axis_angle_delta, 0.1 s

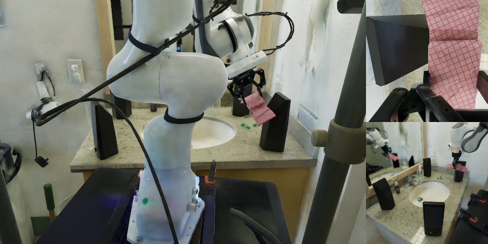R 434 -231 191, 10 -42 -90, -18 88 -44, 60. Camera -564 -122 526, 90 14 -40, 15 -99 0

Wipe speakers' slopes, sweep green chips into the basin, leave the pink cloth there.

position: 2.7 2.4 -0.4; rotation: 0.96 0.29 -0.01 6.5; gripper: 2.0
